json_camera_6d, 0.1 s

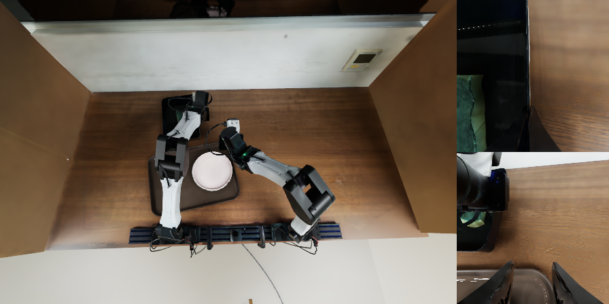R -13 -82 877, -28 -48 83, 96 -11 26, 36. L -159 -195 1015, -20 -18 96, 98 -10 18, 3. Camera 913, 0 -36 -93
{"right": {"position": [-0.013, -0.082, 0.877], "rotation": [0.031, -0.870, -0.493, 0.960, -0.112, 0.257], "gripper": 0.036}, "left": {"position": [-0.159, -0.195, 1.015], "rotation": [-0.059, -0.978, -0.199, 0.979, -0.096, 0.182], "gripper": 0.003}}

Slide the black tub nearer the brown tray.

{"right": {"position": [-0.005, -0.070, 0.900], "rotation": [-0.003, -0.882, -0.471, 0.970, -0.117, 0.211], "gripper": 0.036}, "left": {"position": [-0.157, -0.197, 1.013], "rotation": [-0.071, -0.973, -0.218, 0.974, -0.114, 0.194], "gripper": 0.000}}
